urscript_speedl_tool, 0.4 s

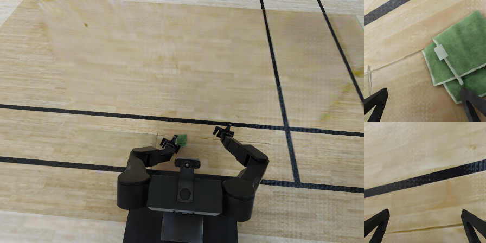R 319 1321 660, 0 63 77, 94 26 -21, 99. L -73 1426 594, 1 75 66, 89 29 -35, 98. Camera 1459, 1 88 48, 100 -1 0

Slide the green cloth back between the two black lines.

speedl(in_tool([0.000, 0.000, 0.000, 0.00, 0.00, 0.00]), a=5) # right
rq_move(2) # right
speedl(in_tool([-0.020, -0.029, -0.012, 0.03, -0.02, -0.04]), a=5) # left
rq_move(3) # left
